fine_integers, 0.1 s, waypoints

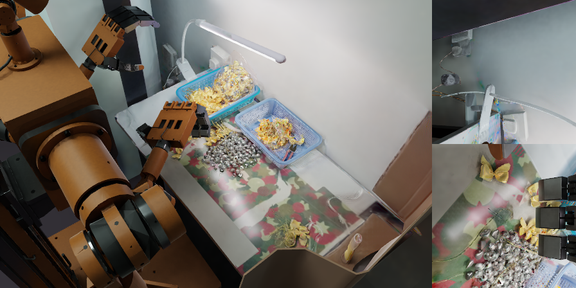R 336 58 57, 4 -9 -99, -97 24 -7, 56, tips -131 -50 134, -156 -113 131, -134 -142 130, -111 -168 117. L 406 434 164, 57 2 -82, 54 75 39, 121, tips -132 38 143, -217 178 106, -192 209 104, -161 233 94. Camera -44 -709 1049, 37 53 -76, 82 -58 0
33628,5763,5721,19161,-24569,1559,5588,-13122,-5024,13398,-15642,-11287,13069,-13395,-14210,12975,-11084,-16788,11698,40627,43393,16428,9053,23954,3127,12100,-13150,3801,14295,-21709,17832,10587,-19208,20927,10403,-16118,23257,9358

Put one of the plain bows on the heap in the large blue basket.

32780,5006,4292,19176,-24502,1540,5569,-13107,-5003,13418,-15565,-11222,13047,-13378,-14197,12976,-11071,-16778,11706,40670,43588,16296,9038,23941,3120,12100,-13144,3755,14317,-21567,17728,10719,-19056,20808,10551,-16038,23189,9441
